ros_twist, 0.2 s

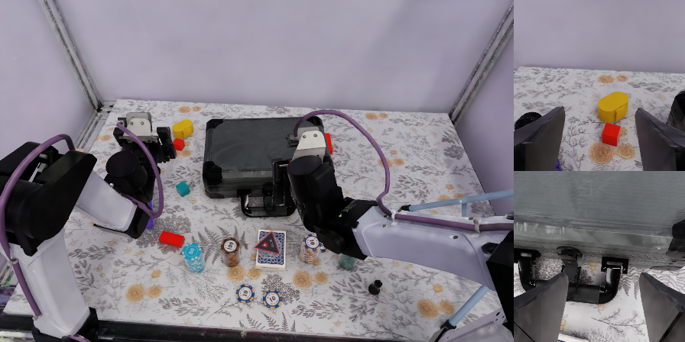R 351 -63 143, 91 19 -36, 21 -98 1, 60. L 460 268 168, 98 9 19, 10 -100 -1, 59. Camera -112 -12 712, 65 4 -76, 7 -100 0

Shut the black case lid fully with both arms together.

finished: true
